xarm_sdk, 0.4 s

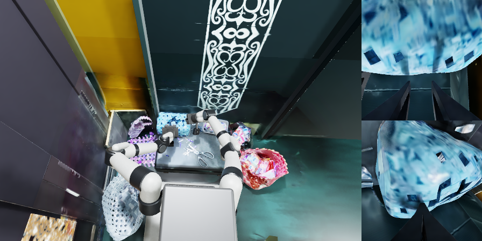R 576 28 113, 26 58 -77, -41 79 45, 0. L 520 130 129, 85 7 -52, -8 100 0, 29. Camera -149 21 1340, 51 3 -86, 6 -100 0
right.set_servo_cartesian([576.4, 28.0, 112.8, 149.7, 26.5, -167.2])
right.set_gripper_position(0)
left.set_servo_cartesian([519.6, 130.3, 129.0, 179.6, 58.5, -175.8])
left.set_gripper_position(271)

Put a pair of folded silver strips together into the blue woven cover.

right.set_servo_cartesian([576.4, 28.0, 113.0, 149.6, 26.5, -167.2])
left.set_servo_cartesian([464.2, 146.1, 118.0, 178.5, 32.2, -179.3])
left.set_gripper_position(339)
